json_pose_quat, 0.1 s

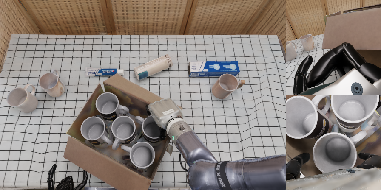R 375 -57 200, -25 21 -94, 92 37 -16, 86, tips -4 78 135, -10 149 143, -22 76 95, -35 84 77, -53 81 72. L 234 234 125, 99 -10 -13, -12 -98 -17, 90, tips -1 71 136, 9 150 139, 20 79 90, 36 82 80, 49 81 62. Camera 220 -11 864, 37 0 -93, 2 -100 1
{"right": {"position": [0.375, -0.057, 0.200], "rotation": [0.166, -0.561, -0.810, -0.017], "gripper": 0.086, "thumb": [-0.004, 0.078, 0.135], "index": [-0.010, 0.149, 0.143], "middle": [-0.022, 0.076, 0.095], "ring": [-0.035, 0.084, 0.077], "little": [-0.053, 0.081, 0.072]}, "left": {"position": [0.234, 0.234, 0.125], "rotation": [0.024, -0.745, 0.102, -0.658], "gripper": 0.090, "thumb": [-0.001, 0.071, 0.136], "index": [0.009, 0.150, 0.139], "middle": [0.020, 0.079, 0.090], "ring": [0.036, 0.082, 0.080], "little": [0.049, 0.081, 0.062]}}

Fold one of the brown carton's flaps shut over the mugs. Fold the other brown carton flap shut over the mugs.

{"right": {"position": [0.382, -0.077, 0.229], "rotation": [0.205, -0.587, -0.779, -0.087], "gripper": 0.097, "thumb": [-0.004, 0.077, 0.136], "index": [-0.010, 0.152, 0.142]}, "left": {"rotation": [0.023, -0.746, 0.102, -0.658], "gripper": 0.097}}
